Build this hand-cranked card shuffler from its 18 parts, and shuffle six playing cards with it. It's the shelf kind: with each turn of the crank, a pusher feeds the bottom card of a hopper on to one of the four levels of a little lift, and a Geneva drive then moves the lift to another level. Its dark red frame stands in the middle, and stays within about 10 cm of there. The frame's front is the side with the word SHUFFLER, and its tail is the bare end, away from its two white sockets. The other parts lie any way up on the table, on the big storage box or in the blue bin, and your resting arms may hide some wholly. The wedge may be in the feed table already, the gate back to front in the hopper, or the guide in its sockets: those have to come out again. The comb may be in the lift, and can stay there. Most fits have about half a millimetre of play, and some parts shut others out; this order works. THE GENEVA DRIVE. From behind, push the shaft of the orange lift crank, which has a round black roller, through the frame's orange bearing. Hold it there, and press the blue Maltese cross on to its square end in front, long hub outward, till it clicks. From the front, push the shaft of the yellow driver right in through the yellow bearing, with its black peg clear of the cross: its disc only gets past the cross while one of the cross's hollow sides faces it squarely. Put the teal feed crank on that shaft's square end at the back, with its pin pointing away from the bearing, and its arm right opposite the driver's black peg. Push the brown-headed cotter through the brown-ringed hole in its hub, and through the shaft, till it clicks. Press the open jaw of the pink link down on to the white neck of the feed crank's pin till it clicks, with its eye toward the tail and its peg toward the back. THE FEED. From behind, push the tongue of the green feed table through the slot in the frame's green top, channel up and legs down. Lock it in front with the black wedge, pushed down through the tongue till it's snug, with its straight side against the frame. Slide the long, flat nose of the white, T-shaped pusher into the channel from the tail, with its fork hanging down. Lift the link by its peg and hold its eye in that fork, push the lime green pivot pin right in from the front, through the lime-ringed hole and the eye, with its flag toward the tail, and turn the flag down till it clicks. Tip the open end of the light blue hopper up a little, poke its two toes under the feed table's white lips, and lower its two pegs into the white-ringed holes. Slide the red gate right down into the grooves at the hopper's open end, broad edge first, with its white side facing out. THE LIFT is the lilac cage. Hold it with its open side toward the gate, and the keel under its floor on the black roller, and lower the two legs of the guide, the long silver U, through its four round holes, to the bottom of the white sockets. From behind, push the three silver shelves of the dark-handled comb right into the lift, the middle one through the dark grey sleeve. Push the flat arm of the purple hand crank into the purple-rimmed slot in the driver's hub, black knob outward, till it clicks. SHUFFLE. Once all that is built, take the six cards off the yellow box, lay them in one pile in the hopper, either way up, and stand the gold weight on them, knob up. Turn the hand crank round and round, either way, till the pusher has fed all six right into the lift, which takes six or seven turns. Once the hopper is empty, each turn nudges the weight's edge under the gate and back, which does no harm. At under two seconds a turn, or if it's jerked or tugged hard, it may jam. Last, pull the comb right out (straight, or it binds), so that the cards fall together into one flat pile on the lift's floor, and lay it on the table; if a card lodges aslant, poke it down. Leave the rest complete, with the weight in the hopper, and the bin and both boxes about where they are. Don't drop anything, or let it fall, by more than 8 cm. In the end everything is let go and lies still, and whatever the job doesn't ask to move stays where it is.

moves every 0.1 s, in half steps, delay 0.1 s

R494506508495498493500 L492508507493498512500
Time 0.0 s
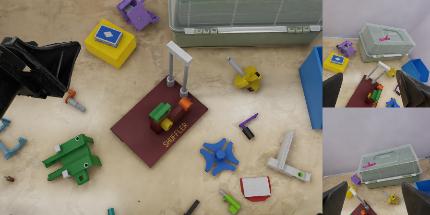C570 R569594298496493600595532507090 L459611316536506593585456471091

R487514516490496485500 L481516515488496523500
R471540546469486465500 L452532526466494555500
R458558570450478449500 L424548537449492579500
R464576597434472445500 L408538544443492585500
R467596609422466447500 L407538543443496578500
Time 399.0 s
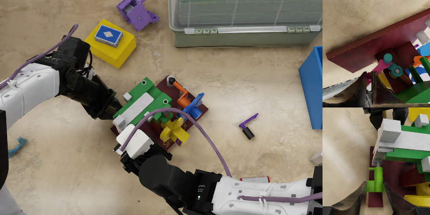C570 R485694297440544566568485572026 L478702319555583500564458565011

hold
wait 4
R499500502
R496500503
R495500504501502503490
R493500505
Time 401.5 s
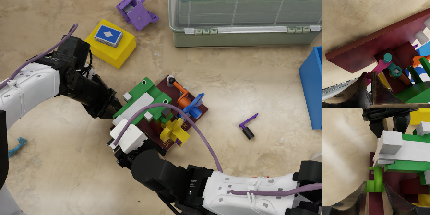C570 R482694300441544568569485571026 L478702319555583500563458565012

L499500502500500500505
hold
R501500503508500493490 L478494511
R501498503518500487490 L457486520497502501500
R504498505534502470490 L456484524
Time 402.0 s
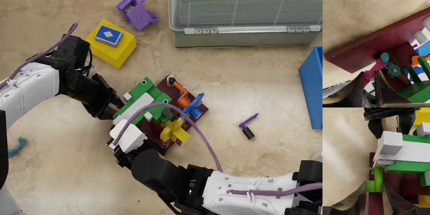C570 R482694301440543567568483571026 L477701320555583501563457564019

R509498509549506456490 L456490519496500500500
R509496509558508447490 L474498502
R507496508559508445490 L488504484493506501500
R507494508559506445490 L494506481491506500500
R505492507558506447490 L495504484494504499500
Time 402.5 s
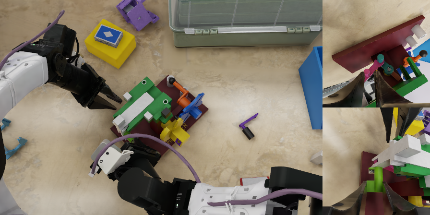C570 R481695300450537578559448562026 L472699326555583503562456565019

R506490506557506449490 L496504486494504499500
R504488505557506449490 L496504486494504499500
R503486504554504450490 L495504488
R501484503553504451490 L495504493
R502484501549502456490 L497500496
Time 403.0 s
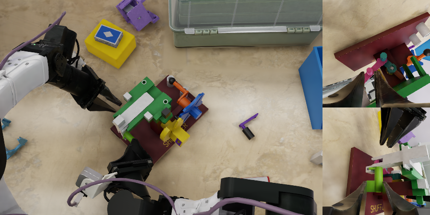C570 R481696299461524589537415539026 L472699324555583500563458565019

R500484500545502458490
R502486501541502461490
R500488500539502462490
R501490498534500462490
R503492499530500461490
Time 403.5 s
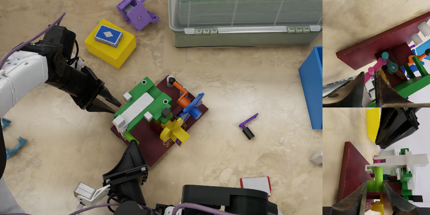C570 R481697299466510593513402515026 L471699324555583499564458565019

R503494499526498464490
R503498499522498467490
R501498498518500471490
R501500498512500477490
R500500500507500483490
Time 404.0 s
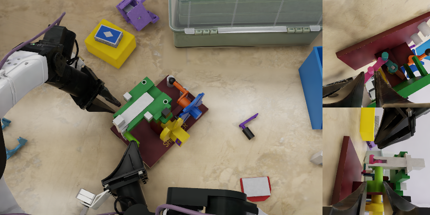C570 R481697299466503594495400502026 L471699324555583499564458565019

R500500500506498485490
R500500500505498487490
R500500500504500488490
R501504498500498491490 L492496502
R500506496497498496490 L484494505500504500500
R501510494498498495490 L450484505513518500500
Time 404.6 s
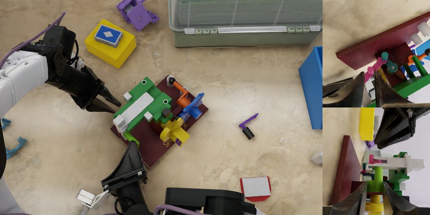C570 R481697299466503594494400500026 L471699324555583499564458565019

R501516489498498492490 L418478504525532500500
R501514489498498492490 L378478487546552502500
R502514492498498492490 L351474473564568503500
R519502481498500495520 L346470454579580508513
R533490468499502497520 L350466438586586512513
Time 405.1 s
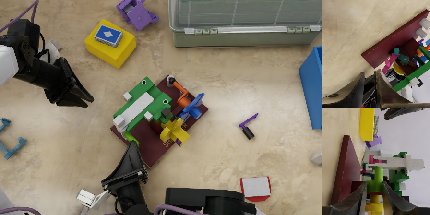C570 R481697299466503594494400500026 L451696327556583507573447542021

R539486462498502499519 L363474425587588519509
R537476461 L376484423587588524500
R525468470500500509500 L387496422586588530500
R521472482500502509500 L398502423585588536500
R517482489500502509500 L411510428582584541500
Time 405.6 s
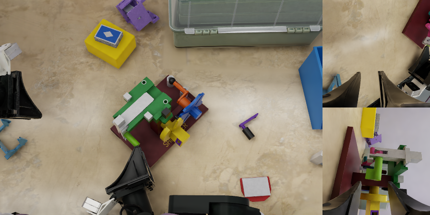C570 R484697295465504594489401501045 L423690316552581527585452479032

R516488488499502506500 L422514434579580547500
R516488488499502506500 L446530448569568546500
R516488488499502506500 L462542464561558544500
R512488490501502507500 L489542487543544530500
R506492494501502507500 L503536499527530517500
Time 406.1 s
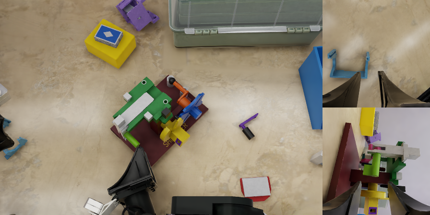C570 R486696294466504594490401501045 L411694303545580541577489437032

R502498496 L505520512518518509500
R503504499 L507512508512510504500
R500506500 L507508504509506500500
L511508501505506498500
L512508499504504497500
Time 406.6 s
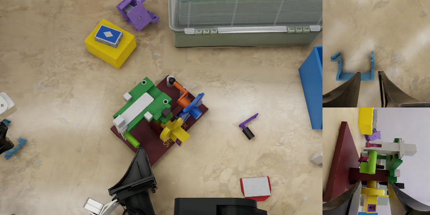C570 R486695294467504594493400502045 L409697304543579544571500430032

L513508498
L511506497
L507502499
L504498502
hold
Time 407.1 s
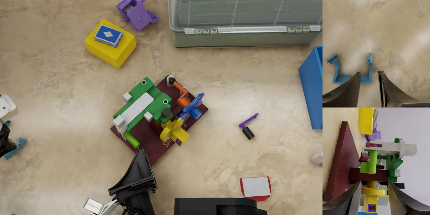C570 R486695294467504594493400502045 L411698304545578544571499429032

hold
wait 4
R498502499500500500500 L501504503
L501508507502498501500
L504516514
L508526520501498503500
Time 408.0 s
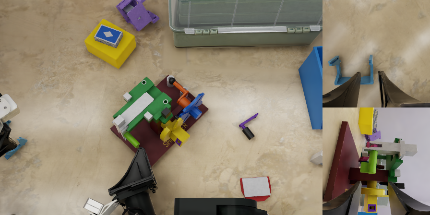C570 R486695294467504594493400502045 L411698304545577545570501428032

L509528521
L508530520
L503532515497494501500
L497526510496494500500
L496524507495494502500
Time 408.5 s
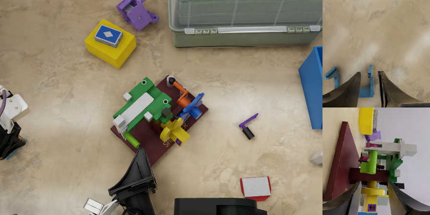C570 R486695294467504594493400502045 L415702307546576546568503427032

L497522505495494502500
L501526503493496501500
L498524499493496501500
L496524500491494500500
L496522498493494501500
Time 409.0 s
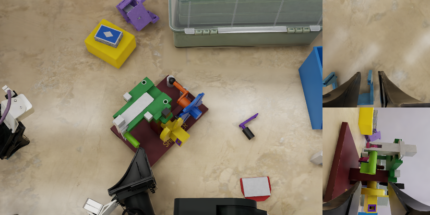C570 R486695294467504594493400502045 L416704308546576546568503427032

L496520498493494501500
L495516497493496501500
L492514498492494502500
L492512498492494502500
L492512498492494502500
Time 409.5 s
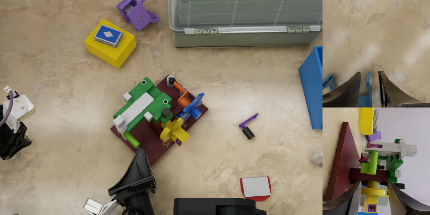C570 R486695294467504594493400502045 L416705308546576545568502427032

L492510498495496502500
L491506500
L495502502
L495500502
L496498503
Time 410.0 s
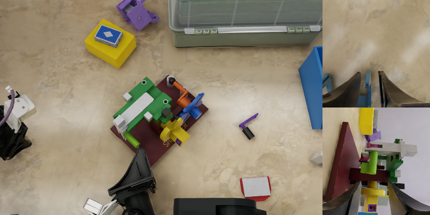C570 R486695294467504594493400502045 L416707308545578544569500428032

L496498503
hold
hold
hold
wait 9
L503500499500500500468
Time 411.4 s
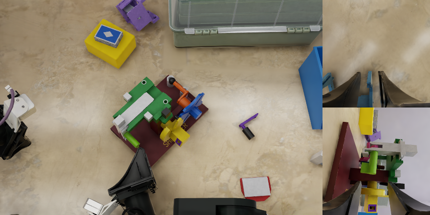C570 R486695294467504594493400502045 L416707308545578544569501428032

L503500499500500500468
L501500498500500500481
L500500500500500500495
L500500500500500500495
L501500498500500500495
L500478500
L500456500
L500456500
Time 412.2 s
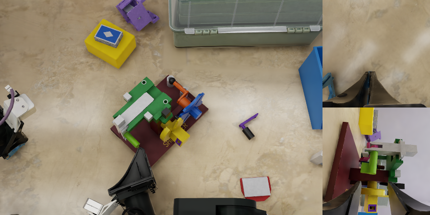C570 R486695294467504594493400502045 L416706309545578544569500428006

L502466496
L506486489
L508496486
L506496489
L505496491
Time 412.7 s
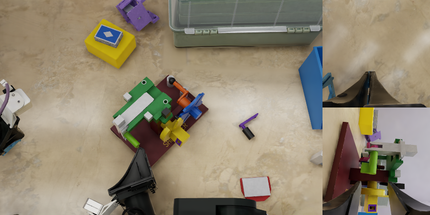C570 R486695294467504594493400502045 L415702309545578544569501428006

L503496495
L502496496
hold
hold
hold
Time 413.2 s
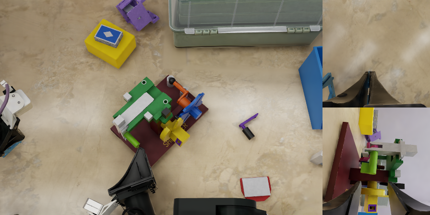C570 R486695294467504594493400502045 L416701308545578544569500428006

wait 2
R505494496 L502492501498500499495
R507490490496500500500 L503482499
R514476487490496506500 L507452508492500498495
R524460485484492514500 L509426516489498499495
R532438495469486533500 L526400545486498504495
R533432506456478549500 L543392564485496508495
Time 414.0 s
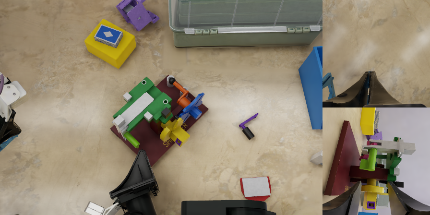C570 R487692292465508593494400506045 L416693312545578543569501427006

R536446517436472565500 L571402576482494508495
R543470525420468573500 L583418583480490508495
R558502531415472570500 L597442577481488506495
R563526522413476565500 L605450574485486508495
R554546504417478553500 L616458567490486506495
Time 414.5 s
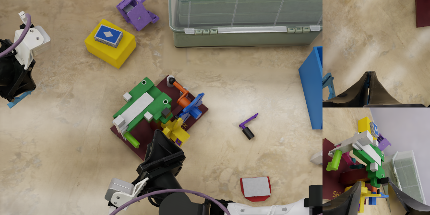C570 R496675297446516582535415540045 L433671330543581540564504423006

R547554493421478546500 L624458566494486503495
R540554485426480545500 L632466559497484501495
R537550481430482542500 L639470554500484500495
R534544475432482543500 L646474541504484497495
R531536471433480546500 L652474538506484497495
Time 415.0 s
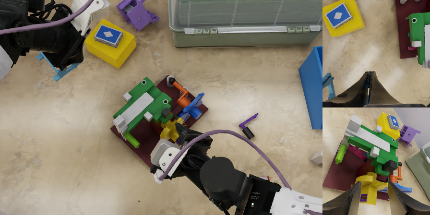C570 R505679301433528568552452571045 L462661339544581539563503422006

R537528477436482548500 L655478528509484491495
R542526481441484548500 L659478526511484488495
R536522483452488538500 L662486511513484484495
R530518482463490530500 L665486504515486481495
R513508480478490520500 L650498494517488477495
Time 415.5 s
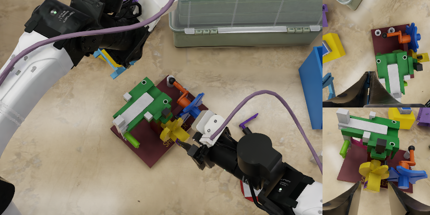C570 R514683302423529557557491581045 L493657337548579539563501422006

R506504480488492514500 L634506487518490475495
R503504486494494508500 L586526487515488481495
R506504489496496507500 L548546482512488486495
R508504493497498505500 L514542487510488490495
R510504494 L498520492516490488495
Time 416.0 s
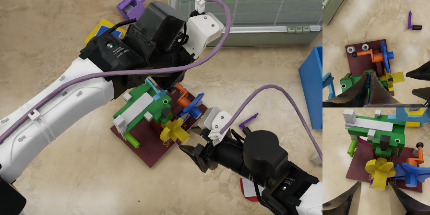C570 R513684300419529552554500584045 L511667328552577538562497421006

R509502496 L500496504519490485495
R503494499 L504490509519492485495
R501492503 L507490513518494487495
R501496503 L506498510515494490495
L504498509513494493495
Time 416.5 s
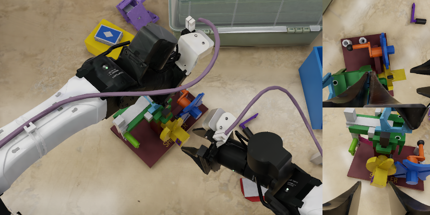C570 R515684299419528551554502584045 L509673325552575541563498423006

L502496508510494494495
L502492508510494494495
L503492506509494496495
L504488509510494494495
L506486510510494494495
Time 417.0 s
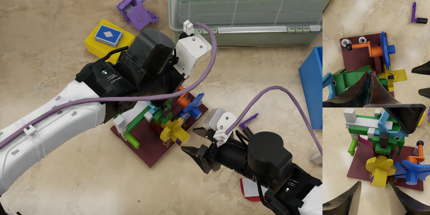C570 R515684300419527551554502584045 L508674324553574541564498423006

L506486510510494494495
L508486511510494494495
L508486511509496496495
L508488511507498495495
L504490509506498497495
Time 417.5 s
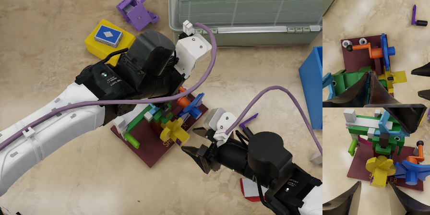C570 R515684300419527551554502584045 L509673324553573544565499424006

L502494505
hold
hold
hold
L499504497
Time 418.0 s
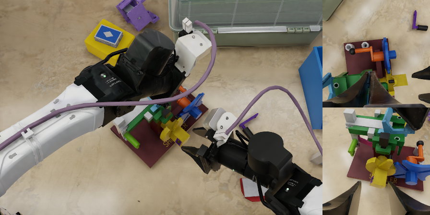C570 R515684300419527551554502584045 L509672326554571546565500424006

L499504497
L499504497
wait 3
L500500500
L499502497
L497504496
L494506494
L492506494498500499495
L493500496
L493498496
L494498499
L493498496
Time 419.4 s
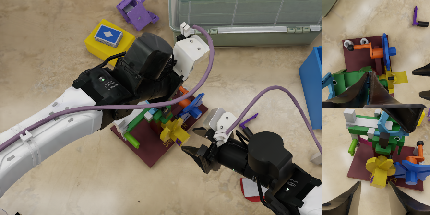C570 R515684300419527551554502584045 L508674324553571545565500424006

L494498499
L494500499
hold
hold
hold
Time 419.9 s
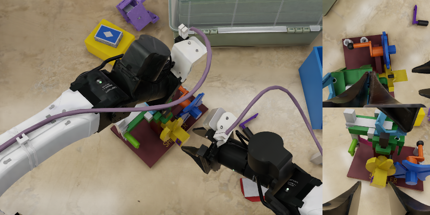C570 R515684300419527551554502584045 L507674323553571546565500424006

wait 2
L500500500
L501500498
L500502496
L498504495497500501495
L500504491
L503504490496500500495
L502504492
L503504490
L502504492496496500495
L499504493496494500495
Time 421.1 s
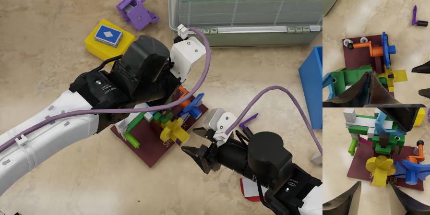C570 R515684300419528551554502584045 L507673323554571546565499424006

L498504495496492500495
L497504496496490500495
L495504497497488501495
L494504499497486501495
L491506500498486504495
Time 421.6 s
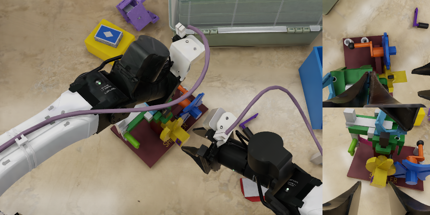C570 R515684300419528551554502584045 L507673324553570548568498427006

L491506500498488504495
L494504499498492504495
L496504500498494504495
L498504499
hold
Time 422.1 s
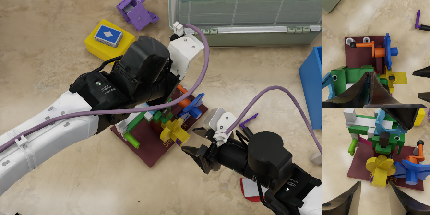C570 R515684300419528551554502584045 L506673324551570549571498429006

hold
hold
hold
hold
hold
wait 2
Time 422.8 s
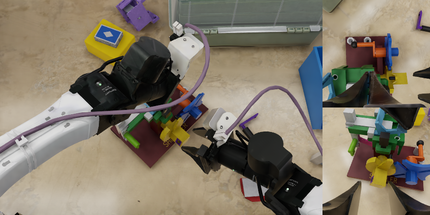C570 R515684300419528551554502584045 L506673324550570551572499431006

hold
hold
hold
hold
hold
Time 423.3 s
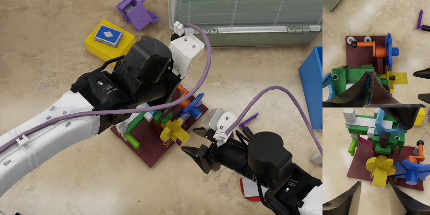C570 R515684300419528551554502584045 L506673324549571550572499431006

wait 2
L498504499497502501495
L497508496493502505495
L496514495488502510495
L496516495486502513495
L496518495484502514495
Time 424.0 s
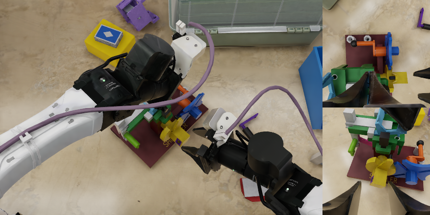C570 R515684300419528551554502584045 L506674324547574548572499431006

L496518495484502514495
L495518497486502513495
L494516494486500513495
L494516494486500513495
L496518495484500514495
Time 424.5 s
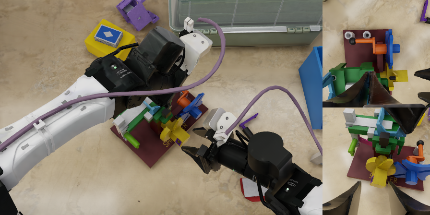C570 R515684300419528551554502584045 L507676325542580542572499431006

L495518497484500514495
L496516498486500513495
L497514501487500511495
L497510501492500507495
L499508502493500505495
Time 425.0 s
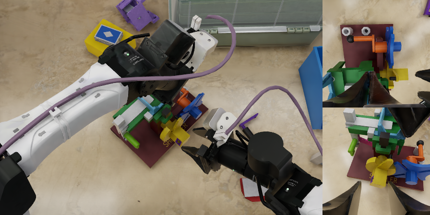C570 R515684300419528551554502584045 L507678325535587536572499431006

L499504502
L499504502
L497504501
L499504502
L497504501
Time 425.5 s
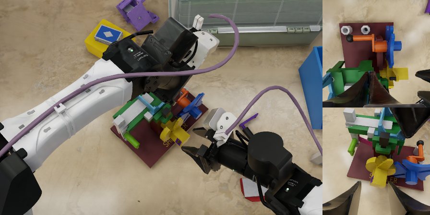C570 R515684300419528551554502584045 L507679325534588534572499431006

L499504502
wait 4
R508500506502502496500 L500502500500500500520
R515500515504502493500 L500500500500500500520
R547500539507510483500 L504498502500500500518
R574496562511516474500 L507494508
R602484577515522467500 L524480527502500501500
R614470583518522462500 L536470542
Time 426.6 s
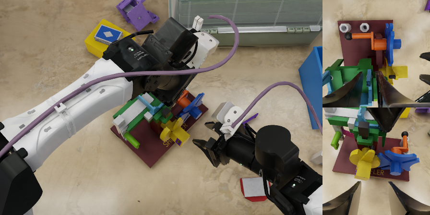C570 R524686306426533559561496579045 L507679325533589532572498431024

R628460575517520459500 L549454524505504496500
R635462565513518455500 L545450488506506494500
R639460545509516453488 L554454450508514489500
R640460531505514453488 L581454432514522478500
R642454514502514454492 L612460417525536461540
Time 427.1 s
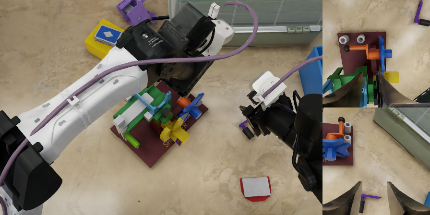C570 R552678321451541577574473562038 L516673326536588532570497428024

R645448505500514453500 L634458410534544445540
R625446494499510459500 L644466404541552436540
R606446488498508465500 L655468406545556429515
R567460486499502477500 L647482402544558426510
R538472488500498484500 L638490399544556426500
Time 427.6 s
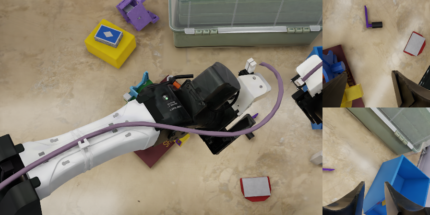C570 R580668323476549584574453548034 L535680303560576525546492412077

R511482492500492491500 L620504398540554429500
R499484497500492496500 L609510397538550429500
R495480502501492498500 L595526410532542440500
R493476505503494499500 L583552424525536452500
R494476506504494500500 L564552452520524467500
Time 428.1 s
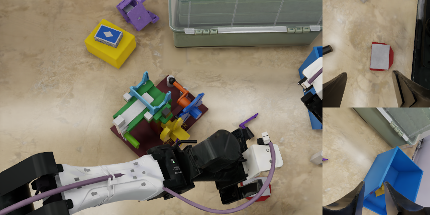C570 R584668321479552583572451549034 L550695280583555510515494401077

R494478506504494500500 L545536474515514476500
R494482506504494500500 L533494493515508476500
R496490503 L529466502513504475500
L522464501511504479500
L515474497511504483500
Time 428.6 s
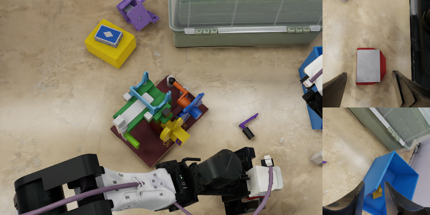C570 R583664322477550584570449550034 L555704276586550505508496400077

L513478498509504487500
L511480497509504487500
L509482496508504489500
L508484498507502490500
L507486499504502493500
